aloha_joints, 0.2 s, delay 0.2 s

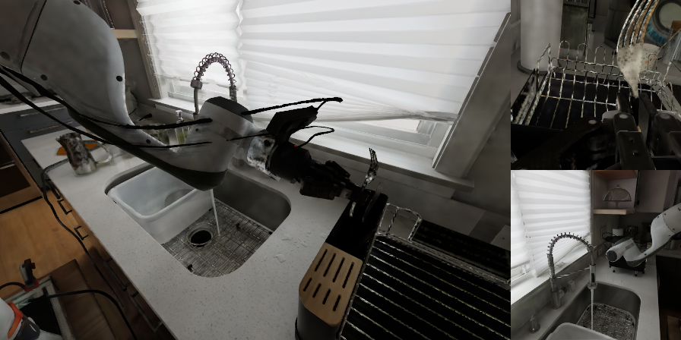R joints -24 9 3 -117 -99 113 -60, 537 -439 248, 4 -99 -12, -99 -5 13, 7. Camera 206 -496 479, 64 56 -52, 65 -76 -2
[-0.421, 0.163, 0.044, -2.037, -1.723, 1.966, -1.051, 0.08]

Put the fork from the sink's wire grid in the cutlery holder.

[-0.414, 0.234, 0.044, -2.026, -1.777, 1.935, -0.954, 0.00]
